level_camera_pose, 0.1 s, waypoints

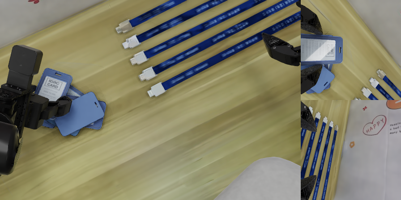R 241 781 325, -57 58 58, 73 5 68, 92. L -225 952 216, 14 90 42, 95 0 -32, 68. Camera 1020, 0 98 21, 100 0 0
R560695331443558558573505568092 L444738304514590542595500468068

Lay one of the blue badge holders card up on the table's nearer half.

L445737302514590542595500468056
